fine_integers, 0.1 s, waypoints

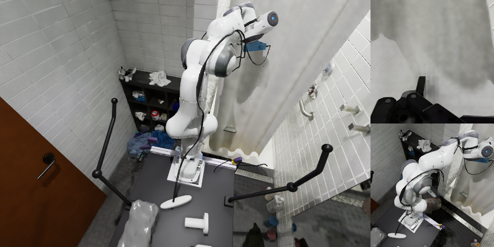R 680 -193 962, 72 29 -63, -38 92 -1, 88. Camera -521 -84 1424, 64 15 -75, 22 -97 0
67992,-19257,96183,-4421,22128,2005,8840

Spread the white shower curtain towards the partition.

67637,-16306,96786,-4435,21981,2078,8840
